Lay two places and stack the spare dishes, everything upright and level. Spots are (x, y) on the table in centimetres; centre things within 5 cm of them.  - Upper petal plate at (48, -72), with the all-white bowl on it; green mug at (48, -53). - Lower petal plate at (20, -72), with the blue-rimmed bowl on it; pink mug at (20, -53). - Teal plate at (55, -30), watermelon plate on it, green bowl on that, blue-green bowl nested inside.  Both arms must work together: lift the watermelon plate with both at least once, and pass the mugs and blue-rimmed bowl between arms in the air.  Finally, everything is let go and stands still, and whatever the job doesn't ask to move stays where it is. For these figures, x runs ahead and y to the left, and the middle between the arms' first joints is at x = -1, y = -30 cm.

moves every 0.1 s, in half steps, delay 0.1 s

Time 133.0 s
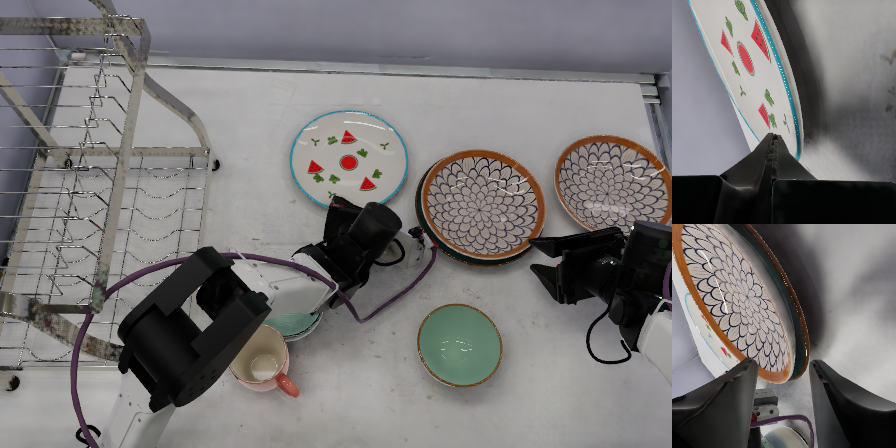C565 R578711335483572567516570430039 L503720364514555582486583447000

R481494496501488498500 L506444501504500493500
R484494495501490498500 L506442501505500491500
R483494497501490498500 L505440503505500491500
R482492499504488498500 L505438503507500492500
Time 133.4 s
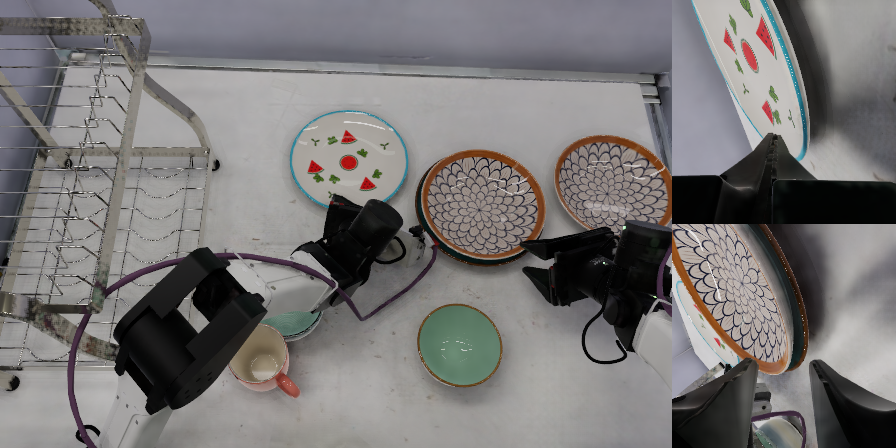C565 R575712334480572566519569430039 L503719364514556582486583446000

R488492500504490498500 L505440503507498492500
R495490501504492498500 L505446503507498492500
R499490502504496498500 L503450502507498492500
R501490503 L503452502507498492500
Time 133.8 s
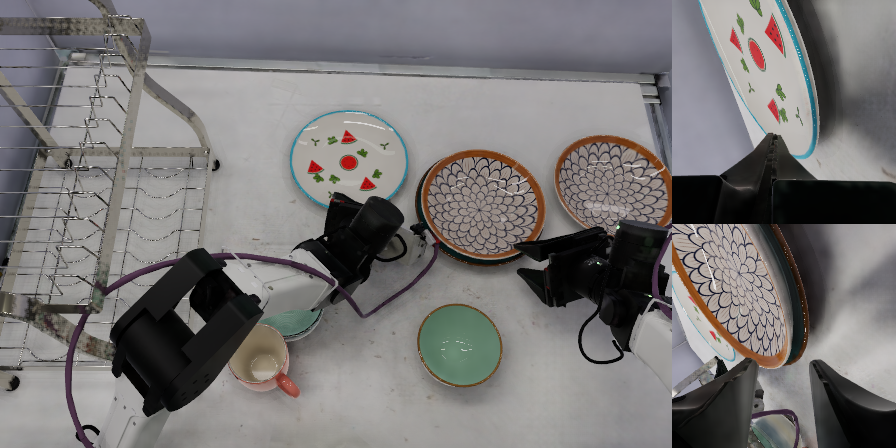C565 R573712334478573565521569430039 L504717364514556582486583446000

R501490503504496498500 L503452502507498492500
R502490504504496498500 L503456502507498492500
R502490504 L502468501506498494500
R501492505 L502488501
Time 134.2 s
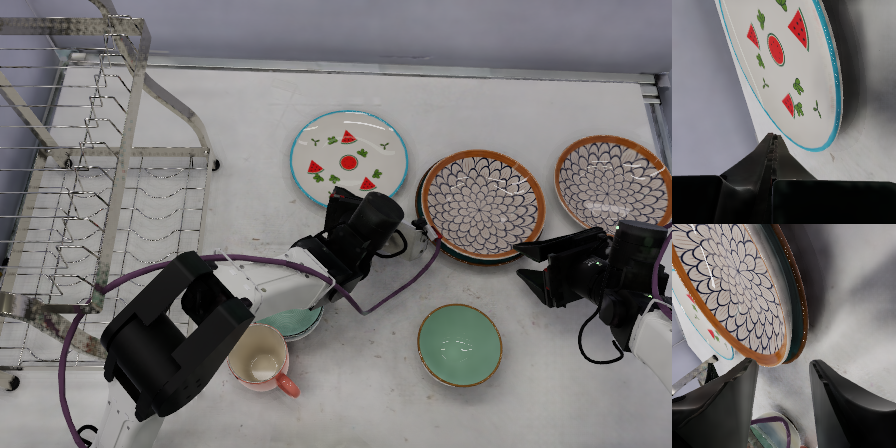C565 R572712333477573565522569431039 L504712364516554583488584448000

R503492507
R503492507 L498508499
R503492507 L501508498
R503494507 L501508498
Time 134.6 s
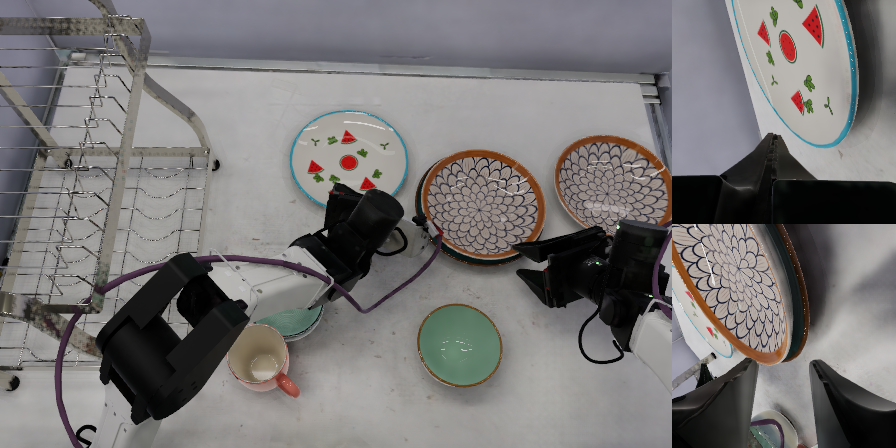C565 R572711334477572565523569431039 L504710364516553584489585449000

R502496504 L501508498
L501508498
L501510498
L501508498
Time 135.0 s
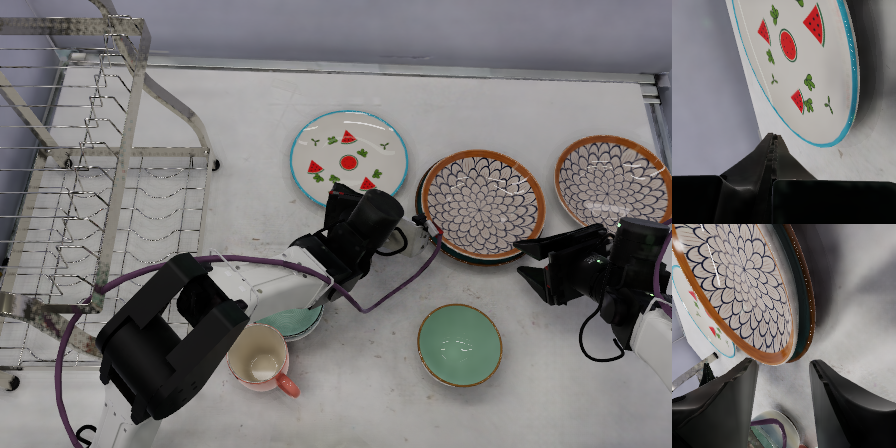C565 R572711334477572565523569432039 L504710364515552584489585449000

L501508498
L501508498
L500508500
L500508500
L500508500
L500508500
L500508500
L500506500
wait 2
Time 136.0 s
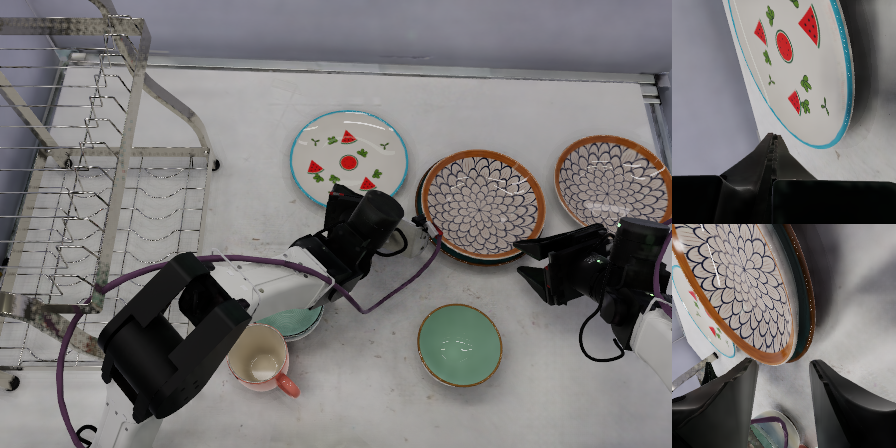C565 R572711334477572565523569432039 L504711364515553584489585448000

hold
hold
R498506503500500500480
R497510505500500500480
R492520514500502500485
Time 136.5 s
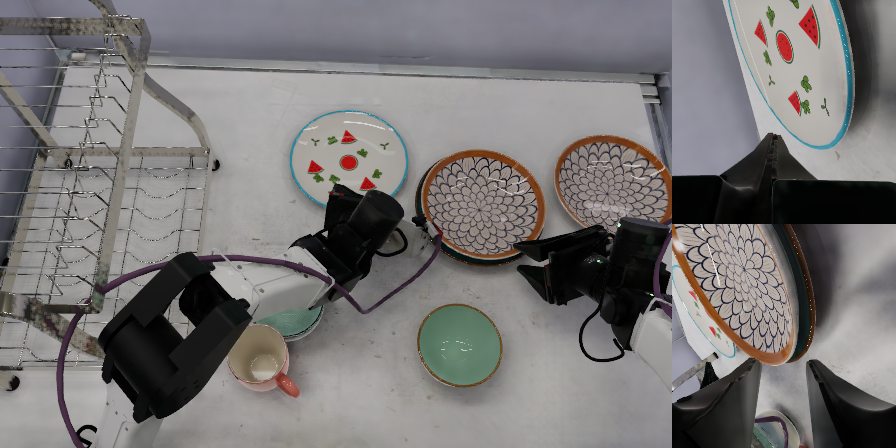C565 R572711334477572565523569432027 L504711364515553584489585448000

R490530520
R488538528
R489538530
R492534533 L497508489500500500531
